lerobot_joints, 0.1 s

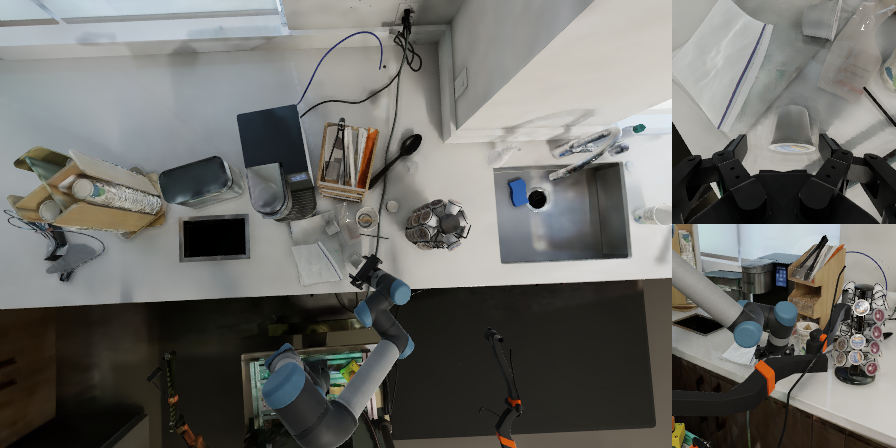R joints -235 -77 119 -120 -62 -105, 454 -220 30, 28 42 -86, 74 -67 -9, 80. Camera 547 -138 1470, 6 0 -100, -7 -100 0
{"j1.pos": -235.4, "j2.pos": -76.9, "j3.pos": 119.2, "j4.pos": -120.1, "j5.pos": -62.2, "j6.pos": -104.6, "grip.pos": 94}

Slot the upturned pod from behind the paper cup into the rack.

{"j1.pos": -241.8, "j2.pos": -75.1, "j3.pos": 122.1, "j4.pos": -119.7, "j5.pos": -50.4, "j6.pos": -112.7, "grip.pos": 94}
